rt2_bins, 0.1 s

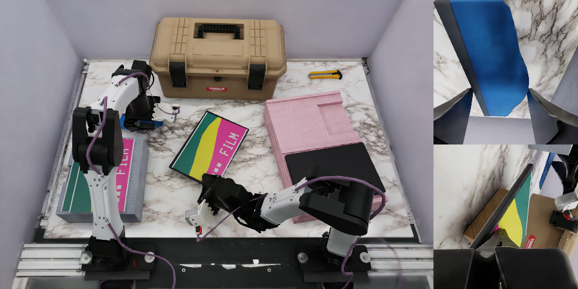R 224 62 63, 50 72 -48, 28 38 88, 0. L 444 300 53, 8 1 -100, -99 7 -8, 66. Camera -156 25 960, 49 0 -87, 0 -100 0

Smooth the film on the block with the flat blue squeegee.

0 128 128 127 128 128 128 254 127 125 137 128 128 139 113
